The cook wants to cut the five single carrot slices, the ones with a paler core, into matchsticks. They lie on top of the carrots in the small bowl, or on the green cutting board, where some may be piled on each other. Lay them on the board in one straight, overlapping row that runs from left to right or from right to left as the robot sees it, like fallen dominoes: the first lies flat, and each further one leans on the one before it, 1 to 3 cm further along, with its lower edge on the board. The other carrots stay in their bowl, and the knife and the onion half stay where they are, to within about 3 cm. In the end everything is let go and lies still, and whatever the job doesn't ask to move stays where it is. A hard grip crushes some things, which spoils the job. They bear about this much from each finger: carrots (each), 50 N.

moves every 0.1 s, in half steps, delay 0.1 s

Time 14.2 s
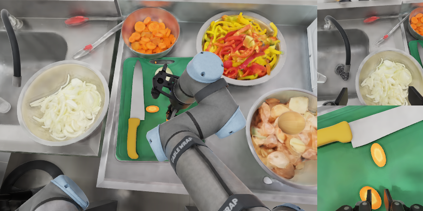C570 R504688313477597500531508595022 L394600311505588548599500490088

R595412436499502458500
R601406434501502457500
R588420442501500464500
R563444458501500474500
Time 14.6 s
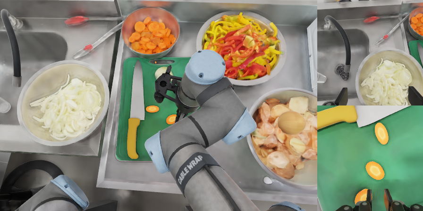C570 R515678305493600499533503594022 L394600311505588548599500490088

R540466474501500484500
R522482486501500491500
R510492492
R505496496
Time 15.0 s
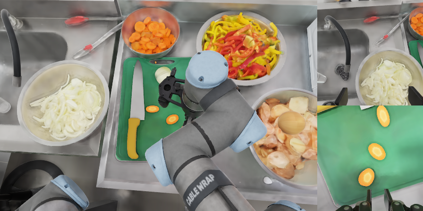C570 R519674302500600500533500594022 L394600311505588548599500490088

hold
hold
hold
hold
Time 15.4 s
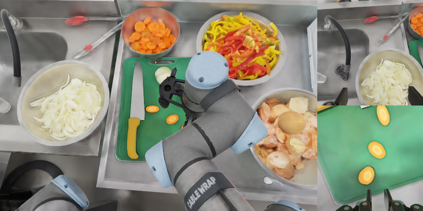C570 R520674302500600500533500594022 L394600311505588548599500490088

hold
R496504502500502500500
R490510508500510500500
R482522512500524500500
R470534518500538500500
R461546522500552500500
R453556526500562500500
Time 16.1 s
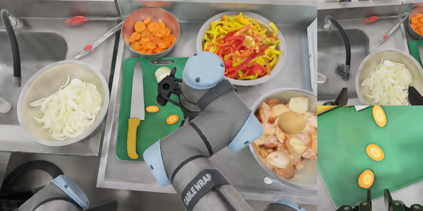C570 R517676304500600500543500590022 L394600311505588548599500490088

R449562525500570500500
R446566526500574500500
R446566521500574500500
R450562519500568500500
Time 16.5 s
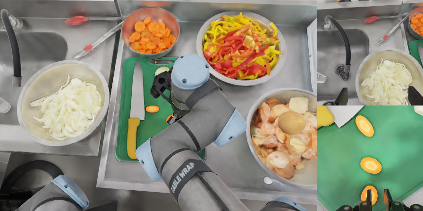C570 R511684307500600500567500574022 L394600311505588548599500490088

R458554515500558500500
R468542512499544502500
R478528507499528502500
R488518504499516502500
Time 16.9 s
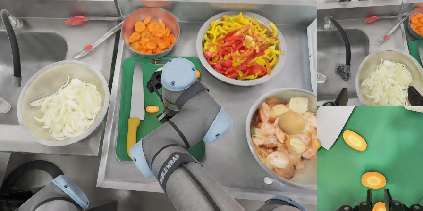C570 R507689308500600500582500557022 L394600311505588548599500490088

R492510502499508502500
R496506499
R497504501
hold
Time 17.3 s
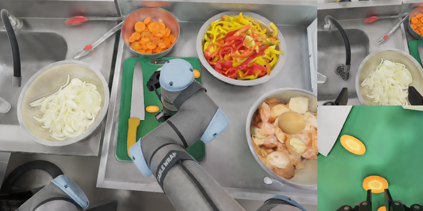C570 R506691309500600500584500554022 L394600311505588548599500490088

hold
hold
hold
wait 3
R500508500501500498535
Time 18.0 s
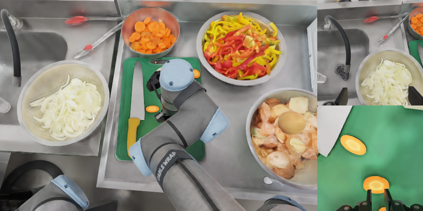C570 R506691309500600500584501554022 L394600311505588548599500490088

R498518499501500498535
R498528499501500498535
R501536498501500498535
R501540498500500500525
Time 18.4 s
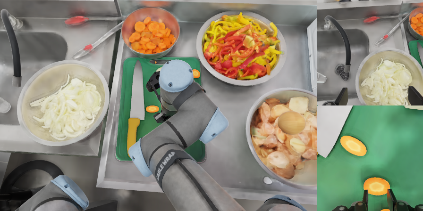C570 R505693309500600500584500554046 L394600311505588548599500490088

R503542499500500500510
R503536499
R501534498
R501532498
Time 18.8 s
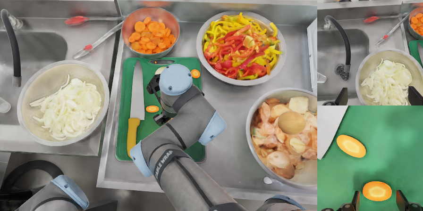C570 R505697309500600500584500554057 L394600311505588548599500490088

R502526497
R502522497
R502518497
R501512498
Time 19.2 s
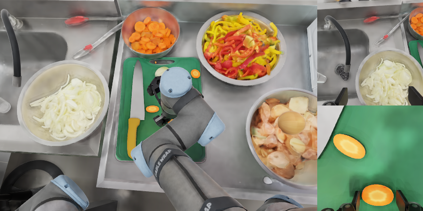C570 R505700309500600500584500554057 L394600311505588548599500490088

R501508498
R501506498
R501504498500500500465
R501504498500500500465
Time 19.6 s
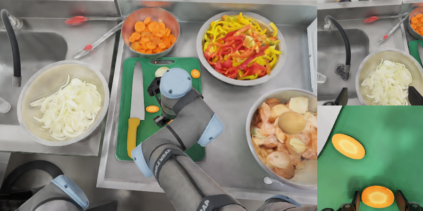C570 R505701309500600500584500554057 L394600311505588548599500490088

R501502498500500500465
hold
R501498498498500499474
R500500500500500500475
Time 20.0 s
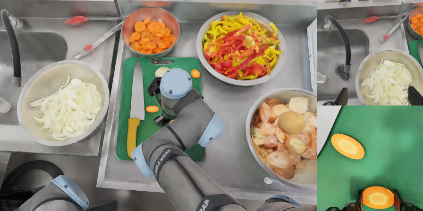C570 R506701309500600500584500554047 L394600311505588548599500490088

R500500500500500500475
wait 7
R500492500
R500484500
R500472500
R499460502
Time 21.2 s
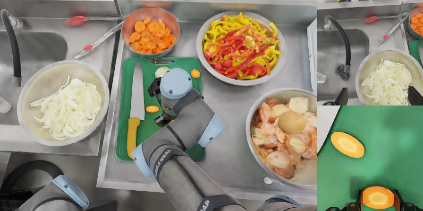C570 R506701308500600500584500554047 L394600311505588548599500490088

R499454502
R497454501
R497464501
R497476501
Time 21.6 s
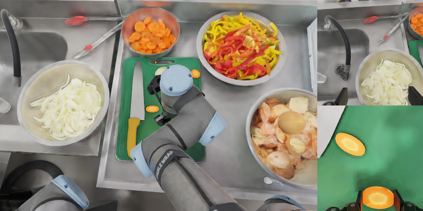C570 R506696308500600500584500554047 L394600311505588548599500490088

R497484501
R498490503
R498494503
R498494503
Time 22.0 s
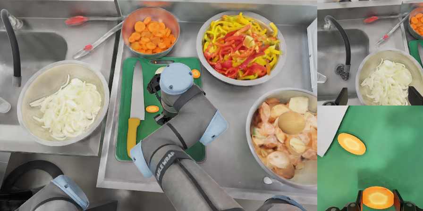C570 R506694308500600500584500554047 L394600311505588548599500490088

R499496502
hold
hold
hold
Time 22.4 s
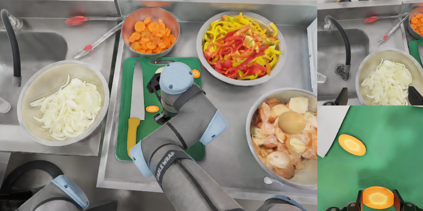C570 R506694309500600500584500554047 L394600311505588548599500490088

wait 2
R500502500
R496502502499492502490
R495500504499484504490
R491500506499472509490
R488500511499460512490
R485498514501450516490
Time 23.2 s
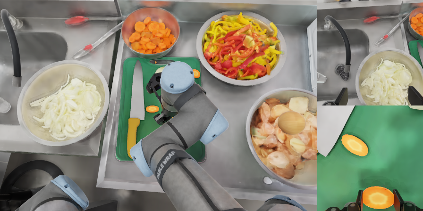C570 R505694309497600500580502560047 L394600311505588548599500490088

R483498518502440518490
R482496519505432521490
R480494522506426523490
R480492525510420524490
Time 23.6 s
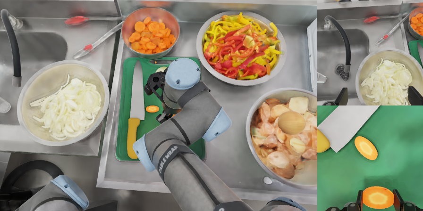C570 R503693311490599499562507578047 L394600311505588548599500490088

R480490525512418525490
R481490528516418526490
R482488526517420524490
R484488528520424524490
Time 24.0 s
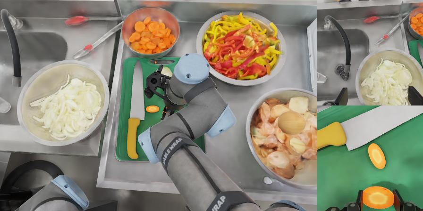C570 R500692314479598499531507595047 L394600311505588548599500490088

R485488526521428522490
R489488524520436521490
R491490520519444518490
R493490517515454513490
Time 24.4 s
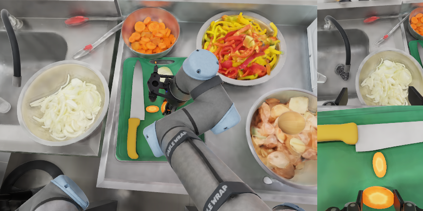C570 R499690317471596500502501600047 L394600311505588548599500490088

R494494513512466511490
R496496509508478506490
R498498506505488503490
R499500502502494501490
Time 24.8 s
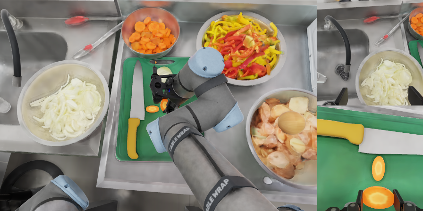C570 R498689319467594501489496599047 L394600311505588548599500490088

hold
hold
hold
R492510502
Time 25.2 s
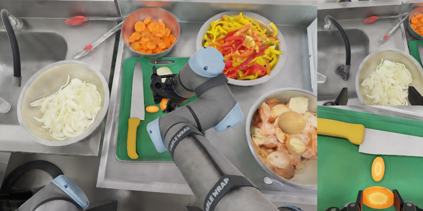C570 R498689319467594500488495599047 L394600311505588548599500490088

R483518500499502502490
R474524502499504502490
R467528502498506503490
R470528501498506503490
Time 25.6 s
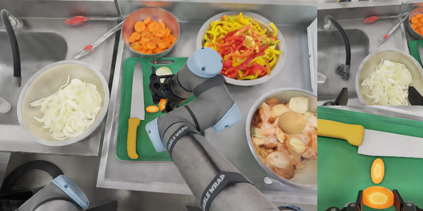C570 R496691319466594500489495599047 L394600311505588548599500490088

R478532500
R486536500
R491532499
R497530498
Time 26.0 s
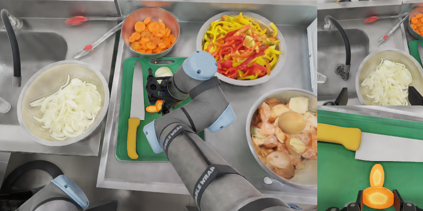C570 R493695319465594500490496599047 L394600311505588548599500490088

R497528498
R499524497
R499520497
R499516497
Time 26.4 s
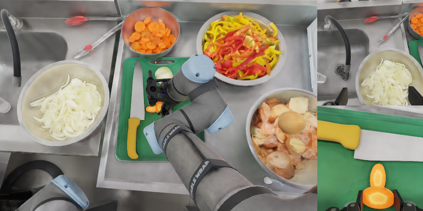C570 R493698319465594500490496599047 L394600311505588548599500490088

R499512497
R498508499500500500514
R498506499500500500509
R500502500500500500509
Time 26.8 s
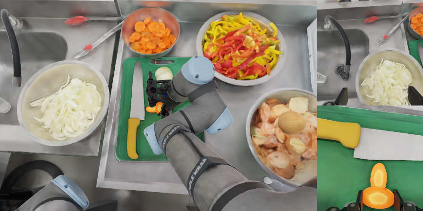C570 R493699319465594500490496599047 L394600311505588548599500490088

R501502498500500500509
R501500498500500500509
hold
hold
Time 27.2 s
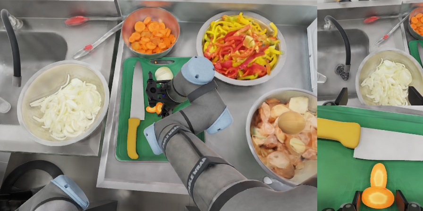C570 R493700319465594500490496599056 L394600311505588548599500490088

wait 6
R499494502
R499488502
R500476500
R499466502
R500470500
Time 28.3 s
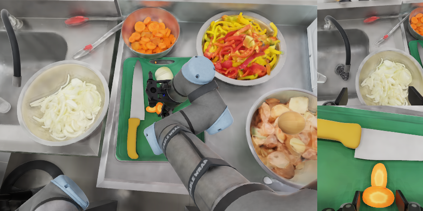C570 R493698319465594500490496599056 L394600311505588548599500490088

R499466502500500500484
R500464500500500500484
R499458502500500500484
R499466502
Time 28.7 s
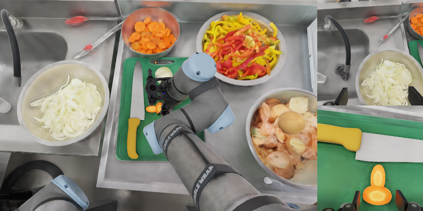C570 R493694319465594500490496599048 L394600311505588548599500490088

R499476502500500500493
R500486500
R500494500
hold
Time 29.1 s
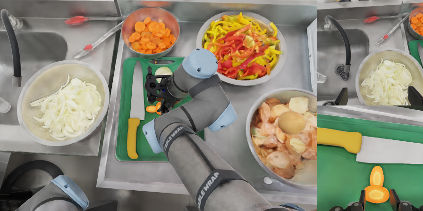C570 R493691319465594500490496599040 L394600311505588548599500490088

hold
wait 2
R503502495502496497500
R518502481504484491500
R539500461510466482500
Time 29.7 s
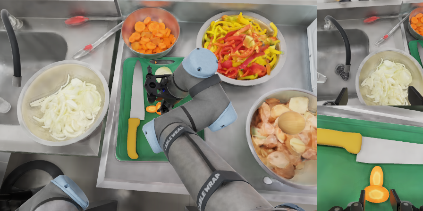C570 R493690319465594500490496599040 L394600311505588548599500490088

R565498440515446471500
R588496422518428464500
R607496408518414456500
R617494403516408455500
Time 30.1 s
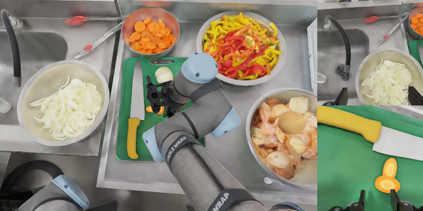C570 R501690311477597500466492594040 L394600311505588548599500490088

R618494406513408456500
R609494419508418460500
R586496438505434467500
R560498459503456478500
